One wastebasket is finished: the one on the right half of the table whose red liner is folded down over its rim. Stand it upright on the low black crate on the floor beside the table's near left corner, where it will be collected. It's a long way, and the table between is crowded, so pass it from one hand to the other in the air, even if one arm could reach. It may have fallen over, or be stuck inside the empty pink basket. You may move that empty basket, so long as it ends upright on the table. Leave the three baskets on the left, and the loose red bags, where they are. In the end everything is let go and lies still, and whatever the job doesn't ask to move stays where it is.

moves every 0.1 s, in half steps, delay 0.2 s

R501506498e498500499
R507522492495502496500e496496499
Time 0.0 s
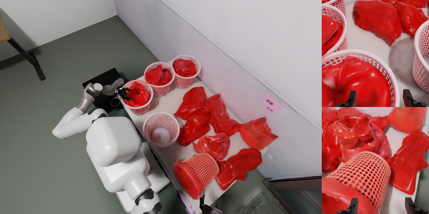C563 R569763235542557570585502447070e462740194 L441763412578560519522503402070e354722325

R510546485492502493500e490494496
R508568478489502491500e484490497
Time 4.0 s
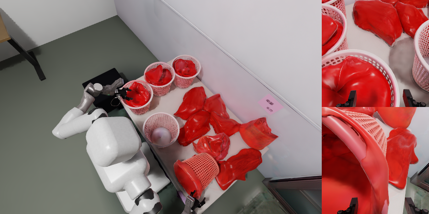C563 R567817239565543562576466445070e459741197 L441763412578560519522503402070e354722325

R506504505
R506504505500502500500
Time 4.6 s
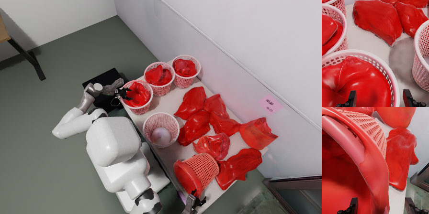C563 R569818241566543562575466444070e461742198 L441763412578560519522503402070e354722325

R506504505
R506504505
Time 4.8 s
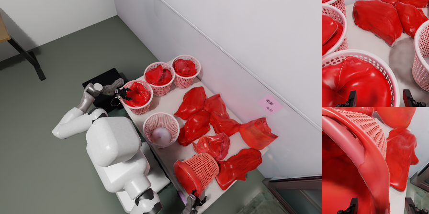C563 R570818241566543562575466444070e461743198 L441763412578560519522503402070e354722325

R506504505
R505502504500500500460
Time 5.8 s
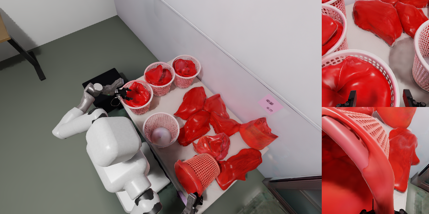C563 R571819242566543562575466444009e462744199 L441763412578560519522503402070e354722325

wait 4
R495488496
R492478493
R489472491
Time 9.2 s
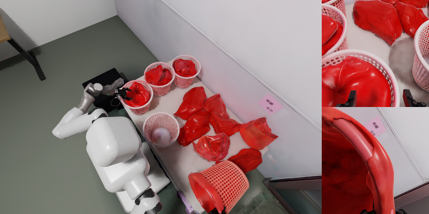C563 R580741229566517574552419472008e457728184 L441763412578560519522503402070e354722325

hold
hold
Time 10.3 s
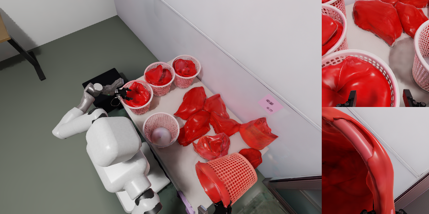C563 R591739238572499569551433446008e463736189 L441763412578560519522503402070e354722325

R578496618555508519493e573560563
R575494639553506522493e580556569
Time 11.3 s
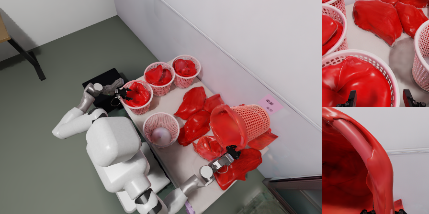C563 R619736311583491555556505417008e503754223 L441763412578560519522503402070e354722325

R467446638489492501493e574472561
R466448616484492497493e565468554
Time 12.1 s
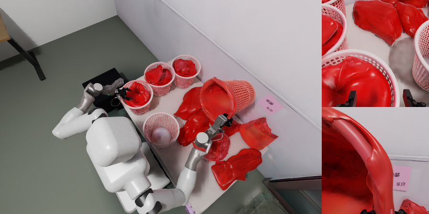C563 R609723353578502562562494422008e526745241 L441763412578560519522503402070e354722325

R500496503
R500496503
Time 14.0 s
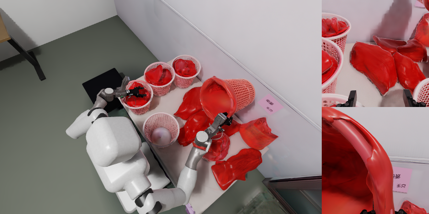C563 R609722353578502562562493422008e527745242 L471761419593525527532479408070e367738330

L674476492466492457500e594558547
L681474477465496461500e600550550
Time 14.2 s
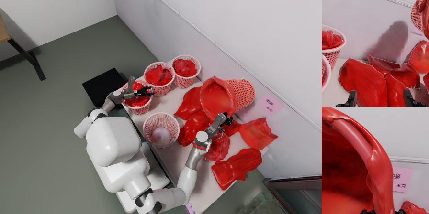C563 R609722353578502562562493422008e527745242 L486759420595511530532464413070e374745334

L682474464464500469500e603540552
L679474449464504477500e603528552
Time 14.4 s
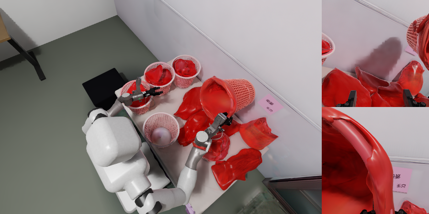C563 R609722353578502562562493422008e527745242 L503757420594501533529448420070e384750339

L673474438469508484500e600518552
L661478428472510489500e597508550
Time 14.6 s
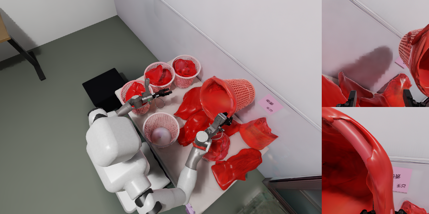C563 R609722353578502562562493422008e527745242 L521755416594496534524435428070e394754344

L643482423476510497500e590500546
L623486422480512501500e581494541
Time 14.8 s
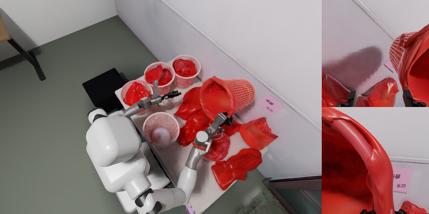C563 R609722353578502562562493422008e527745242 L537753410594496533519426436070e403755349

L600486430486510504500e568490535
L578494443490508505500e555490529
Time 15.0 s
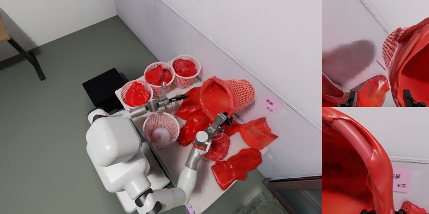C563 R609722353578502562562493422008e527745242 L551753403595499530517420442070e412755353

L555494455495506503500e541490520
L532498472497504503500e524494512
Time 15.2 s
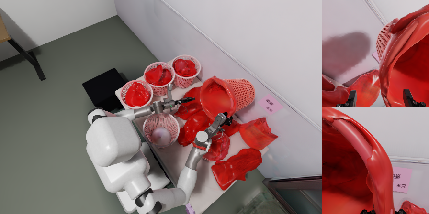C563 R609722353578502562562493422008e527745242 L560752397596502527517418446070e418754356

L513498488e512498505
L504498498
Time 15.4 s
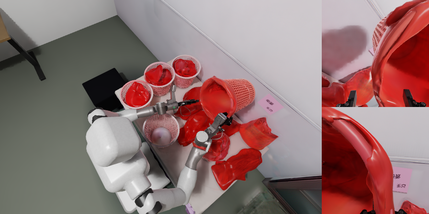C563 R609722353578502562562493422008e527745242 L565752392597504525517417447070e422754358

hold
hold
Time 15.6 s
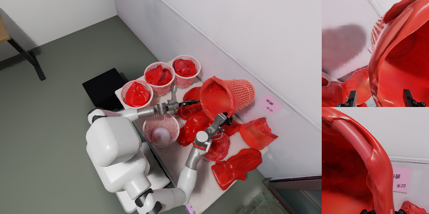C563 R609722353578502562562493422008e527745242 L566751392597504525517417447070e422753359

hold
L513500503
L524502505
L530500505
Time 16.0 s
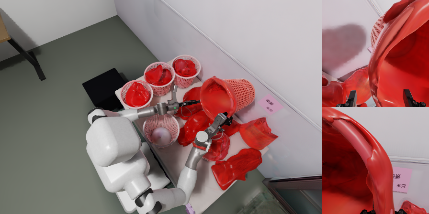C563 R609722353578502562562493422008e527745242 L566752392597504525517417447070e423753359

L530502505
L527500505500500497500
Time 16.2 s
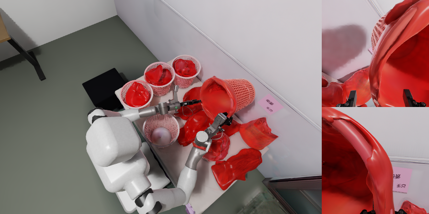C563 R609722353578502562562493422008e527745242 L569752393597504525517417447070e425753359

L526500504
L523502504
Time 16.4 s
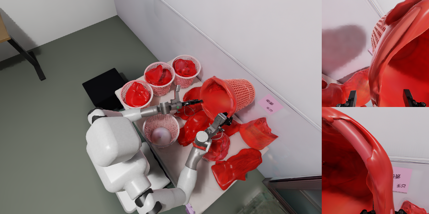C563 R609722353578502562562493422008e527745242 L571752393597504525517417447070e428753359

L513500503
L513500503
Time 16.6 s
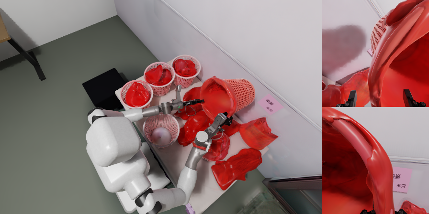C563 R609722353578502562562493422008e527745242 L574752394597503525516417447070e430752359

L516500503
L517498502
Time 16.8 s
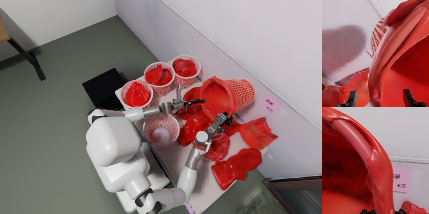C563 R609722353578502562562493422008e527745242 L575752394597503525516417447070e432752359

L514498502501498498500
L514500502
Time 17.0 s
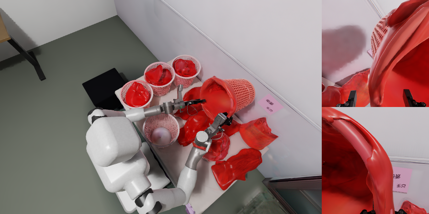C563 R609722353578502562562493422008e527745242 L577753395597503525516417447070e434751359

L513502501
L511500502
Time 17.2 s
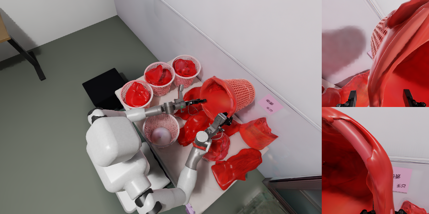C563 R609722353578502562562493422008e527745242 L578752395597503526516417447070e435751359

L510498501
L510498501
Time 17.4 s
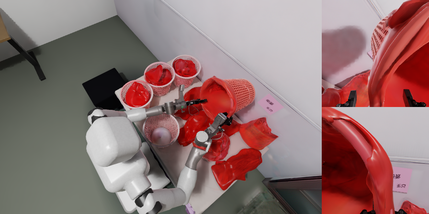C563 R609722353578502562562493422008e527745242 L579753395597503526516417447070e436751359

L509500502
L509500502
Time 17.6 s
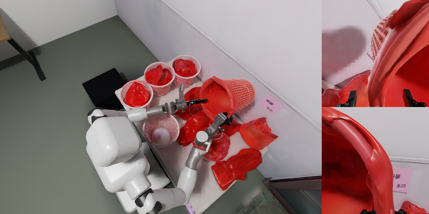C563 R609722353578502562562493422008e527745242 L580753396597503526516417447070e437750359

L510500501
L510498501
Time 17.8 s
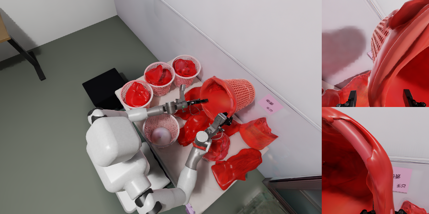C563 R609722353578502562562493422008e527745242 L581753396597503526516417447070e438750359

L510498501e506492511
L510498501e505492512
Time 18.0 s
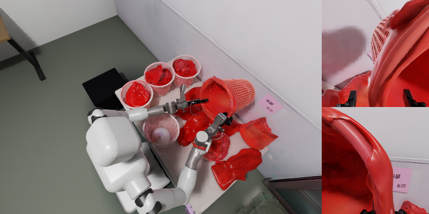C563 R609722353578502562562493422008e527745242 L582753396597503526516417447070e439750359

L509500502
L507502504
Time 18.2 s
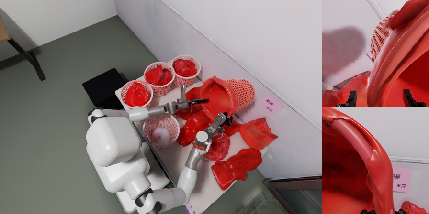C563 R609722353578502562562493422008e527745242 L583753396597502526516417447070e440749360

L506500502
L503498500501500498460
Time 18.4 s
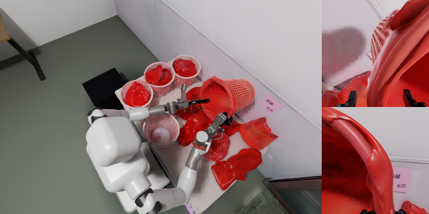C563 R609722353578502562562493422008e527745242 L584753397597503526516417447070e441748361

L501498498501500498460
L500500497501500498460
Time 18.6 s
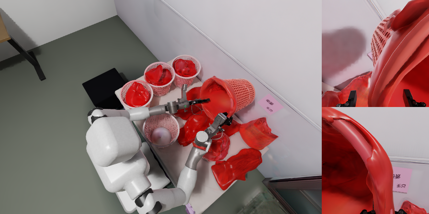C563 R609722353578502562562493422008e527745242 L584753397597502526516417447059e441748361

L500500497500500500460
L498502499500500500472
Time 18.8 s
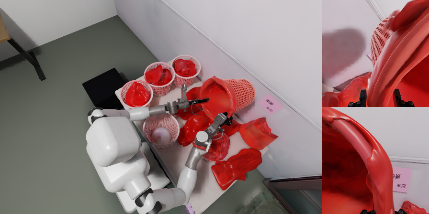C563 R609722353578502562562493422008e527745242 L584753397597502526516417446028e441748361

L500500497500500500488
L500498497500500500494
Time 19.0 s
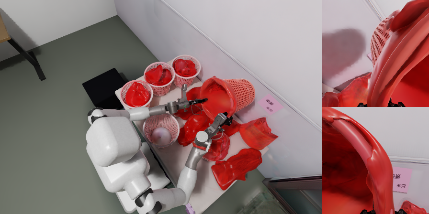C563 R609722353578502562562493422008e527745242 L584753397596502526516417446009e441748361

L501498498500500500494
L501498498501500498494
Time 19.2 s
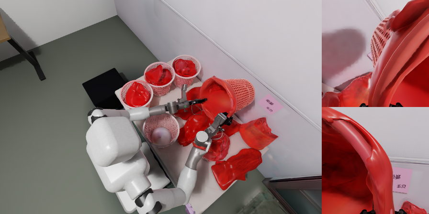C563 R609722354578502562562493422008e527745242 L584753397596502526516417446006e441748361

hold
hold
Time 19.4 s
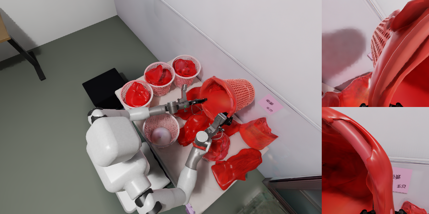C563 R609722354578502562562493422008e527745242 L584753397596502526516417446006e441748361

hold
hold
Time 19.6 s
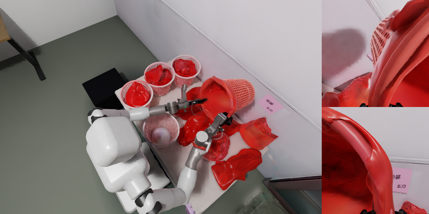C563 R609722353578501562562493422008e527745242 L584753397596502526516417446006e441748361

R500502500500500500535
R500502500500500500535
R500504500499500502528
R500504500499500502509
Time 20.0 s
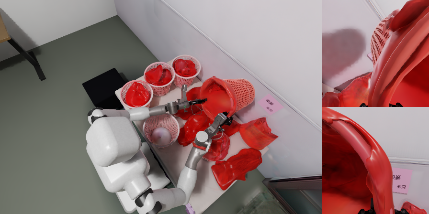C563 R609721353578501562562493422023e527745242 L584753397596502526516417446006e441748361

hold
hold
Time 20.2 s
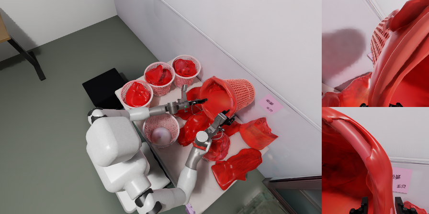C563 R609722353578502562562493422041e527745242 L584753397596502526516417446006e441748361

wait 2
R491500492500500500529
R482500484500500500529
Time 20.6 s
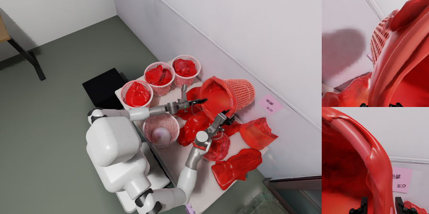C563 R609722354578502562562493422041e527745242 L584753397596502526516417446006e441748361

R477502480500500500519
R477502480500500500505
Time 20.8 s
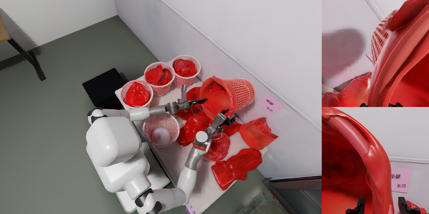C563 R608722353578502562562493422058e526745241 L584753396597501526516417446006e441748361

R478502483
R480500483
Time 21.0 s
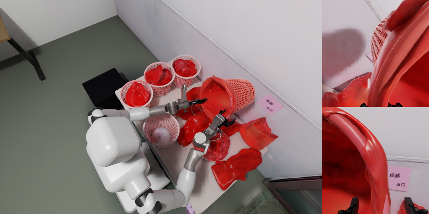C563 R605722350578502562562493422069e525746239 L584753396597501526516417446005e441748361

R482500484
R483500486
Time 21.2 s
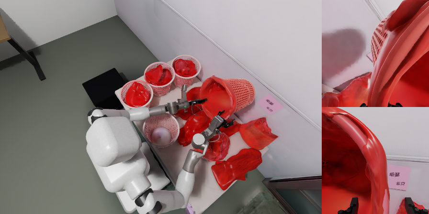C563 R603722349578502562562493422069e524747237 L584753396597501526516417446005e441748361

R485502487
R486500488
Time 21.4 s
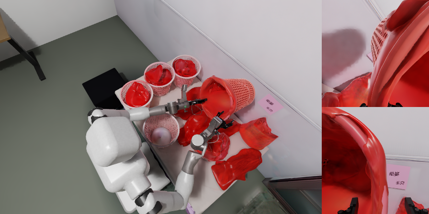C563 R602722348578502562562493422069e523747236 L584753396597502526516417446005e441748361

R488500490
R489500491
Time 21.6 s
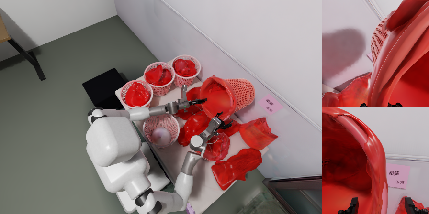C563 R600722347578502562562493422069e523748235 L584753396597502526516417446005e441748361

R492502491
R492500491
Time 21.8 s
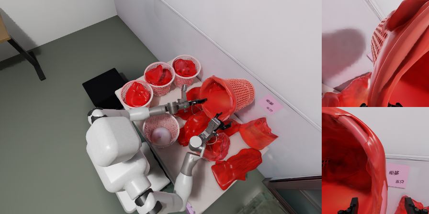C563 R599722346578502562562494422069e522748234 L584753396596502526516417446005e441748361

R491500492
R492500493
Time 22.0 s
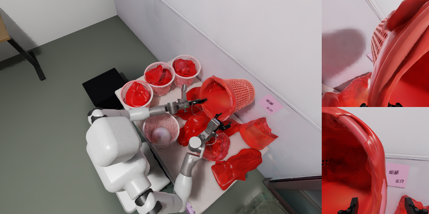C563 R598722345578502562562493422069e521748233 L584753396596502526516417446005e441748361

R492500493
R494500492
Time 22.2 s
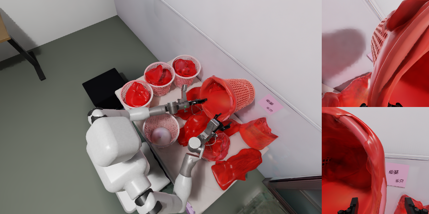C563 R597722345578502562562494422069e521748232 L584753396596502526516417446005e441748361

R492500493
R492500493
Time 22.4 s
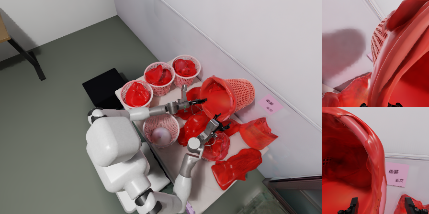C563 R597722344578502562562494422069e521749232 L584753396596502526516417446005e441748361

R492500493
R492500493
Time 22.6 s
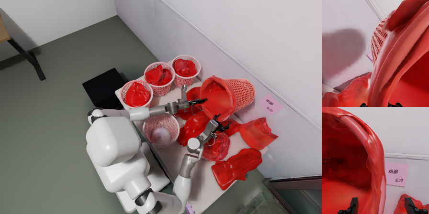C563 R596722344578502562562494422069e520749231 L584753396596502526516417446005e441748361

R495500493
R495500493
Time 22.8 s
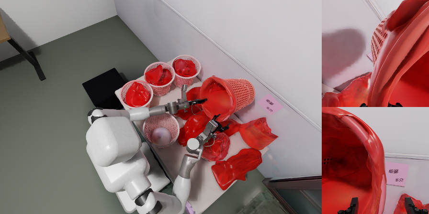C563 R595722343578502562562494422069e520749231 L584753396596502526516417446005e441748361

R495500493
R495500496
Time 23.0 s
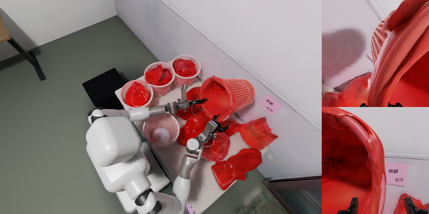C563 R595722343578502562562494422069e520749230 L584753396596502526516417446005e441748361

hold
hold
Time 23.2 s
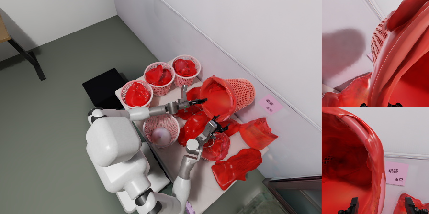C563 R594722342578502562562494422069e520749230 L584753396596502526516417446005e441748361

hold
L493502520497496500495e497500503
